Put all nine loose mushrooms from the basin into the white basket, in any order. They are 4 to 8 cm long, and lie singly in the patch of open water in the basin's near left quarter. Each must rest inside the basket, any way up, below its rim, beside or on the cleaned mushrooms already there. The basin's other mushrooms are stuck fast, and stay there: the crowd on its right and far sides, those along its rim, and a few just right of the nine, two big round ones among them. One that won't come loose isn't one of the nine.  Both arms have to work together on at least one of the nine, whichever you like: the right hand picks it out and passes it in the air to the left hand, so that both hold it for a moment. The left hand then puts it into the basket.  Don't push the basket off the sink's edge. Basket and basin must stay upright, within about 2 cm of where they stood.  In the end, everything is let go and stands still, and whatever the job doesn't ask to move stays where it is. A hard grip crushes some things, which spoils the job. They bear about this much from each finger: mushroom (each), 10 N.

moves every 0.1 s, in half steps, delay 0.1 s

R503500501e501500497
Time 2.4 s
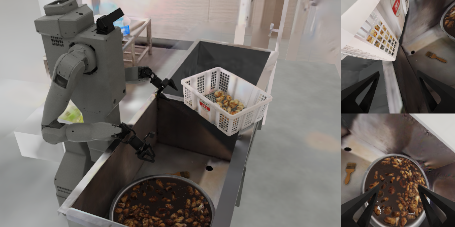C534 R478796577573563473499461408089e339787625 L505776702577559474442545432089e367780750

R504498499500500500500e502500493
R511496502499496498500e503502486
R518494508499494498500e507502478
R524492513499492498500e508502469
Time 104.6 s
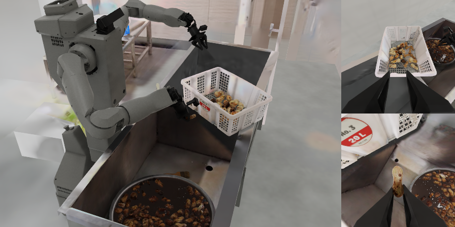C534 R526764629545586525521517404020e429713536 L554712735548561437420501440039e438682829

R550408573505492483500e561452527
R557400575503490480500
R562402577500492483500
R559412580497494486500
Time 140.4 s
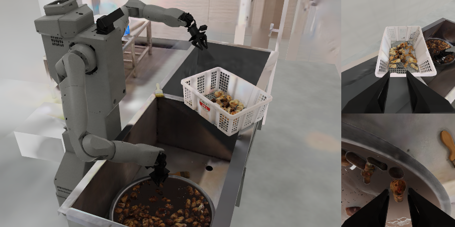C534 R484861592500600500572500570035e403752545 L554712735548561437420501440039e438682829

R500500500500500500492
R500500500500500500492
R500500500500500500495
hold
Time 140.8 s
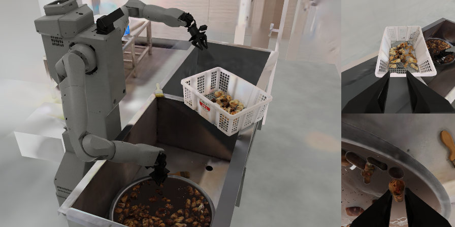C534 R484861592500600500572500570024e403752545 L554712735548561437420501440039e438682829

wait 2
R500488500
R500474500
R506450504
R511434502
R524410506502502495500
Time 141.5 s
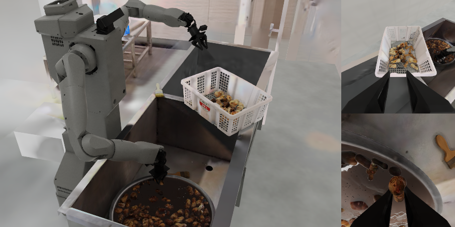C534 R484854594499600500571500570024e402749543 L554712735548561437420501440039e438682829

R530398512505502490500
R535390519508504486500
R537390520508504486500
R533408520508504486500
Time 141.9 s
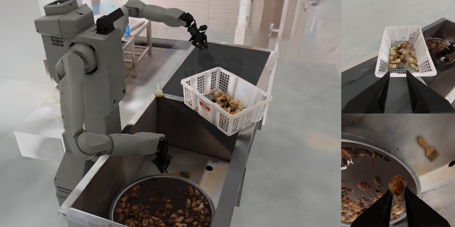C534 R491833598507600505572491569024e402744538 L554712735548561437420501440039e438682829

R528424519507502489500
R512460509502502495500
R503486501
hold
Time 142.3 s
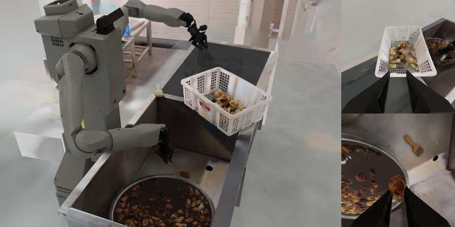C534 R496822601513599507572485568024e402741537 L554712735548561437420501440039e438682829

R497502497
R497502499
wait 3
R510476509503500497500
R521450518506502493500
R538420527509502488500
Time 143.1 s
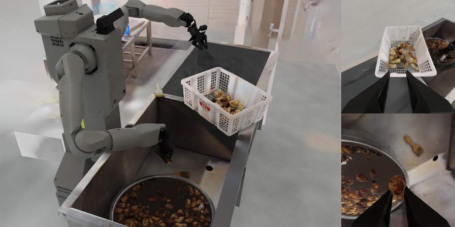C534 R495820602513599509573484567024e403740536 L554712735548561437420501440039e438682829

R556396531508502482500
R561388537508502480500
R558392541510502481500
R559396544511502483500
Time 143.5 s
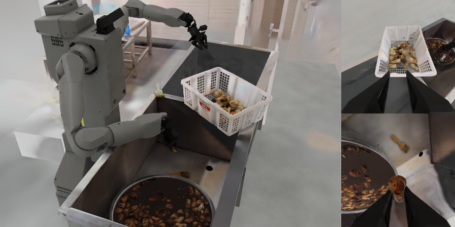C534 R505800608525596514572472564024e406737536 L554712735548561437420501440039e438682829

R561394550511502483500
R565392555511500483500
R566394557510500481500
R567398554510500481500
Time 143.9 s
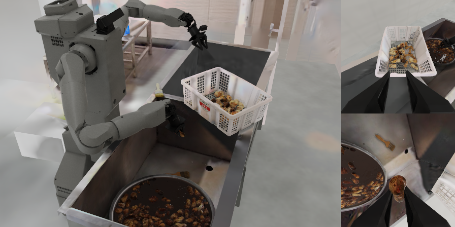C534 R517780616535591520569460560024e414734537 L554712735548561437420501440039e438682829

R568398556513500483500
R570400557511502483500
R573402559511502483500
R574404562511500483500
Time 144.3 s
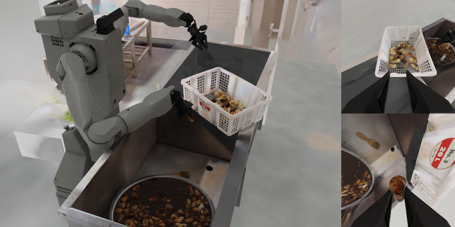C534 R530762627545585526565448555024e425732542 L554712735548561437420501440039e438682829

R574406562509502484500
R578408563506502487500
R580410567502502489500
R571422561501502491500
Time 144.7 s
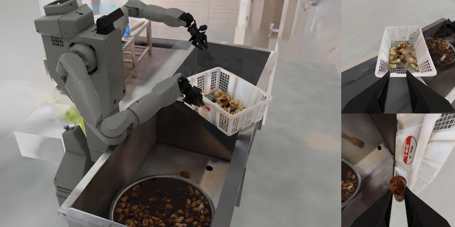C534 R545746638552580529562441551024e439729550 L554712735548561437420501440039e438682829

R561434556498502494500
R558448547
R557454545497502497500
R556460548496502500500
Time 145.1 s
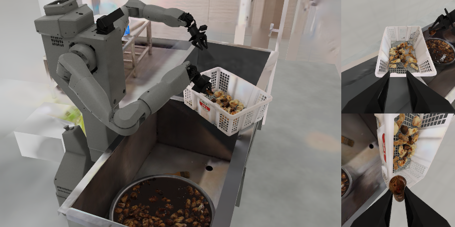C534 R556735646555579527562440551024e452724560 L554712735548561437420501440039e438682829

R557466551
R559476555496500501500
R559486555495500504500e556464567
R558500553494500507500e553466570
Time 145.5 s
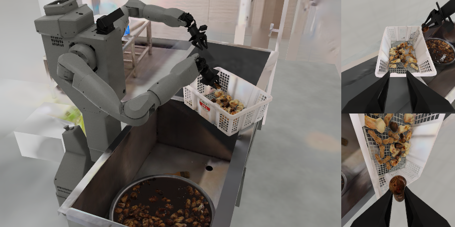C534 R568732654553582523565444552024e462719572 L554712735548561437420501440039e438682829

R557506551496500508500
R550522550496500508500
R545538547495500508500
R537550542495500508500
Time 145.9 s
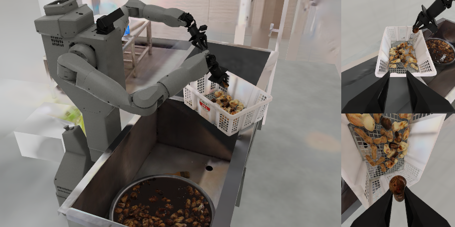C534 R578737662548585519568450553024e470716584 L554712735548561437420501440039e438682829

R533556537496502508500
R528560530496502508500
R525564527495500508500
R520568525495500510500
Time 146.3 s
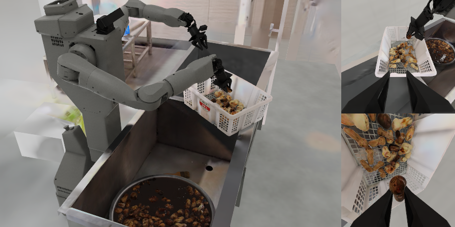C534 R584749667542589516573457553024e474717596 L554712735548561437420501440039e438682829

R517568524496500508500
R512568521496500508500
R511570517495500508500
R507542512
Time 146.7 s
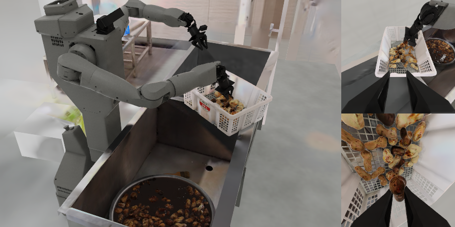C534 R587764669536593512576463553024e475720604 L554712735548561437420501440039e438682829

R505534513
R505538513501500502500
R507538506e504498522
R503526509e504494516
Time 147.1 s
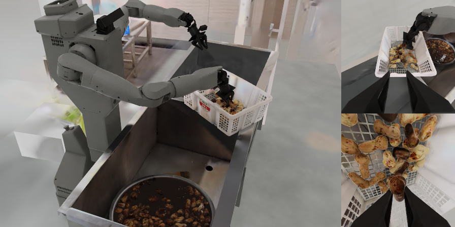C534 R588772669535593511577465553024e475721609 L554712735548561437420501440039e438682829

R501518508498500501500
R506510511
R505512509
R503514508
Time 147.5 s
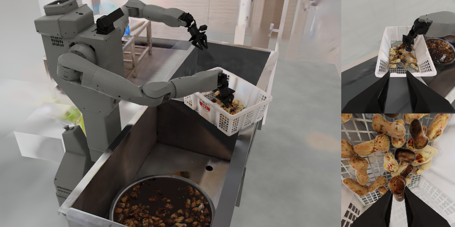C534 R588775670534593511578465553024e475722610 L554712735548561437420501440039e438682829

R501516508
R500516506
R500514506
R503510508
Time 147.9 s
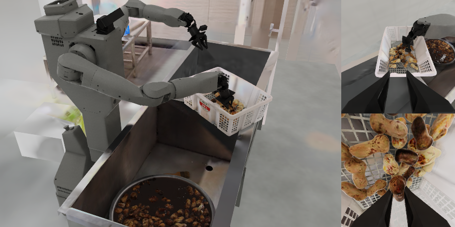C534 R588779671534593511578466553024e475723612 L554712735548561437420501440039e438682829

R502506506
R502500506
R500498506
R502498506
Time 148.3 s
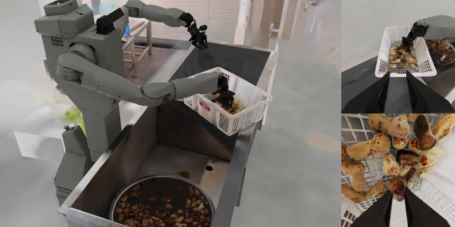C534 R588780671534593511578466553024e475723612 L554712735548561437420501440039e438682829

R502498506
R502498506
R502498506
R501498502
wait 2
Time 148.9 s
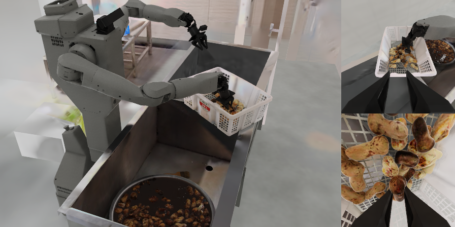C534 R588779671534593511577465553024e475723613 L554712735548561437420501440039e438682829

hold
R500500500500500500518
R500500500500500500518
R500500500500500500511
hold
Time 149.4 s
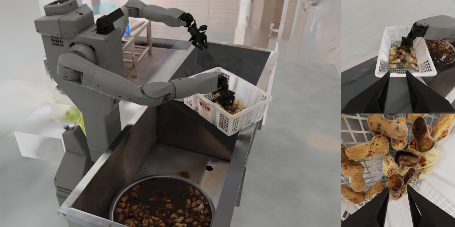C534 R588779671534593511577465553041e475723613 L554712735548561437420501440039e438682829

hold
hold
hold
R500486500
R499472498
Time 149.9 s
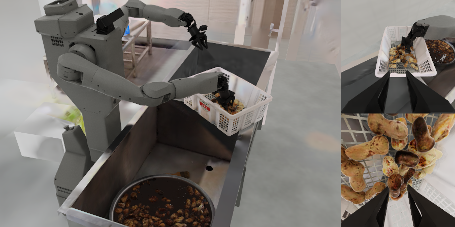C534 R588779671534593511577465553041e475723612 L554712735548561437420501440039e438682829

R495448498
R495424493501500497500
R496400484505498492500
R492386477506498487500
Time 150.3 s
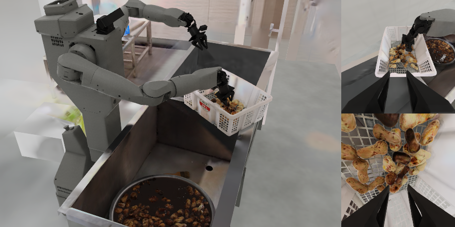C534 R587766673536592513575463555041e475719606 L554712735548561437420501440039e438682829

R482382468508498486500
R476382464507498485500
R466390453507498485500e479464401
R455398446507496485500e471468398
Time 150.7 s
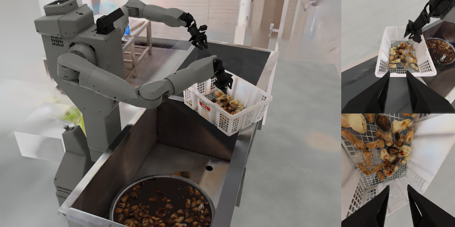C534 R582743668545587519569452554041e473714591 L554712735548561437420501440039e438682829

R453422441506498487500
R455448440505500490500
R468482460
R463498463503500497500
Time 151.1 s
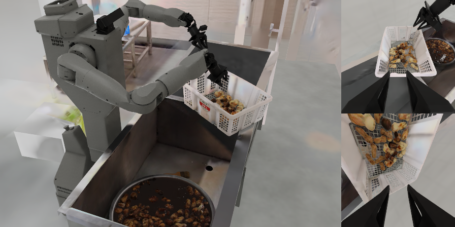C534 R573731657552583521565446554041e466711575 L554712735548561437420501440039e438682829

R453496460504498494500
R442502453504496494500
R449510436504500494500
R451524437
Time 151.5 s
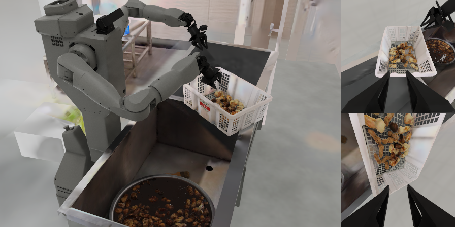C534 R564731650555580525561442554041e458714564 L554712735548561437420501440039e438682829

R448532445504498499500
R450534450504498500500
R450536450505498502500
R452540450
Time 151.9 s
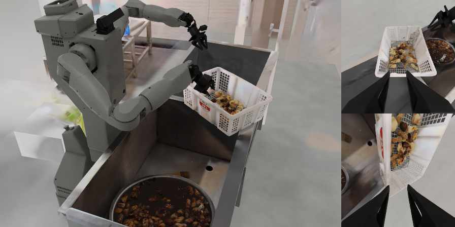C534 R554737641555579528560440553041e448718553 L554712735548561437420501440039e438682829

R452542451503498503500
R451546454500496506500
R452546456500498506500
R454546455498498507500
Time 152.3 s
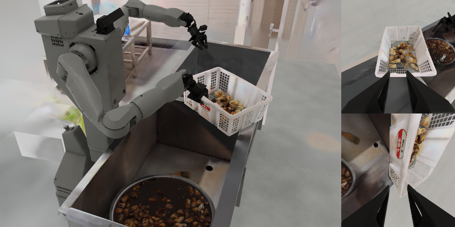C534 R545745632553580529560441554041e437722545 L554712735548561437420501440039e438682829

R454550457496498508500
R454554457495500510500
R455554459493498511500
R456552461493498511500
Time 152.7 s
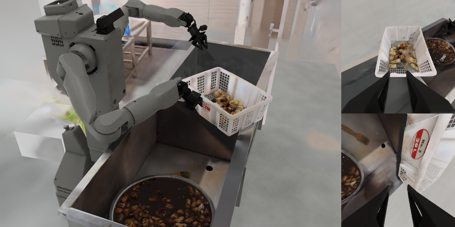C534 R537754624548583528562446557041e429723540 L554712735548561437420501440039e438682829

R456552461493500511500
R456554461493500511500
R458554460493498509500
R458554460493498509500
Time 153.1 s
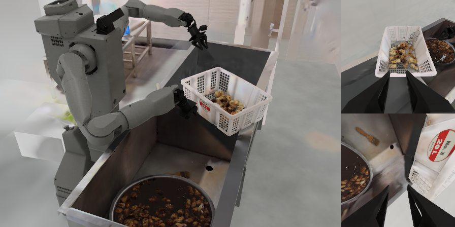C534 R529764617542587525565452560041e422724536 L554712735548561437420501440039e438682829

R458554460493498511500
R458556460493498511500
R458556462493498511500
R458556462493500511500
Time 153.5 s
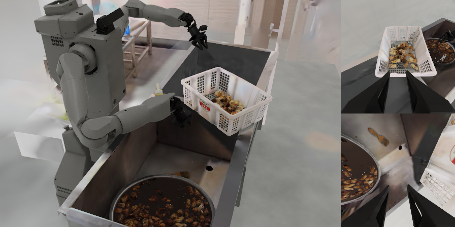C534 R521775610535591521566460563041e415725533 L554712735548561437420501440039e438682829

R459556464493500511500
R459556464493498511500
R459558464493498511500
R461558463493498509500
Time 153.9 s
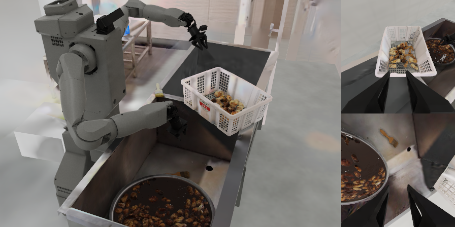C534 R513786604529594518568467566041e410726531 L554712735548561437420501440039e438682829

R461558463493500509500
R461560463493500511500
R463560463493498511500
R463560463493498511500
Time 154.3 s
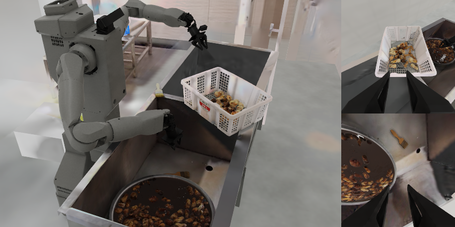C534 R506797597522597513569475568041e405727530 L554712735548561437420501440039e438682829

R463560464493500511500
R463560464493500511500
R462560467495498510500
R462562467495498510500
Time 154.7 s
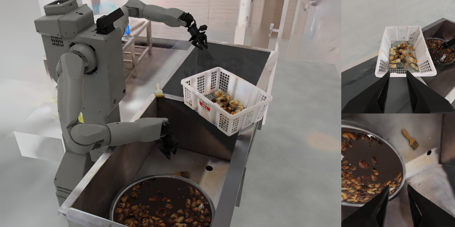C534 R499809591515598509569483570041e402729530 L554712735548561437420501440039e438682829

R464562466493500511500
R465562468493500511500
R466562470493498511500
R468564471495498510500
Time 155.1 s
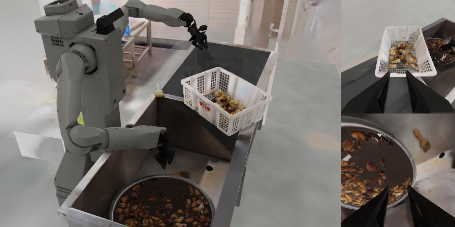C534 R493821584508600504569491571041e400731530 L554712735548561437420501440039e438682829

R469564473495498510500
R469564475495498508500
R472564481496498508500
R482540492
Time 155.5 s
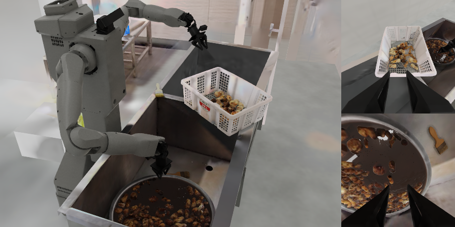C534 R487833578502600501569498572041e398733531 L554712735548561437420501440039e438682829

R486536492e491524510
R488540490499500503500e489526510
R484544491
R482534498
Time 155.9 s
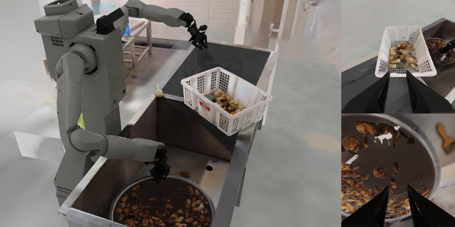C534 R485840575501600500569500572041e397737533 L554712735548561437420501440039e438682829

R490526502
R497522499
R497520499
R496518500
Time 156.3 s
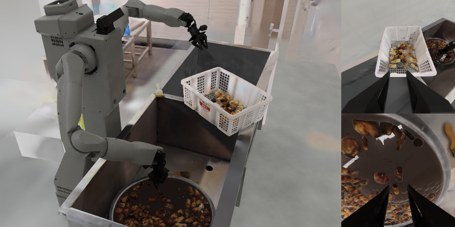C534 R484844575501600500569500572041e397738534 L554712735548561437420501440039e438682829

R494518500
R494518500
R496518501e496516508
R496514501e496516508
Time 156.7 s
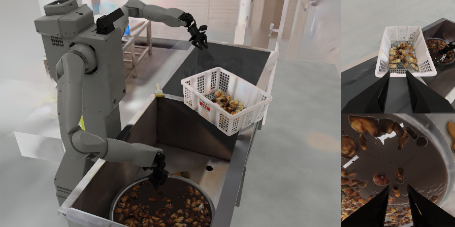C534 R483847574500600500569500572041e397740534 L554712735548561437420501440039e438682829

R495510504
R497504503
hold
hold
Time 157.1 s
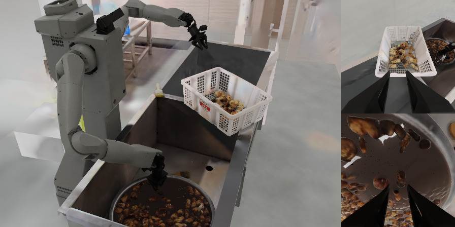C534 R482849575500600500569500572041e396741535 L554712735548561437420501440039e438682829

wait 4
R506508498
R510514498
R511528500
R508532504
R503530503
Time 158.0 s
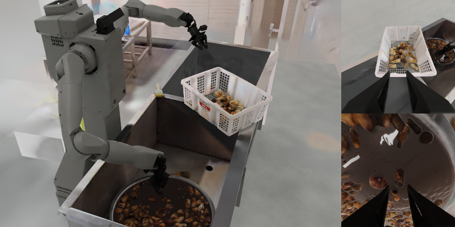C534 R485853574501600500569500572041e398743537 L554712735548561437420501440039e438682829

R498528505
R495524504
R495520504
R496518501
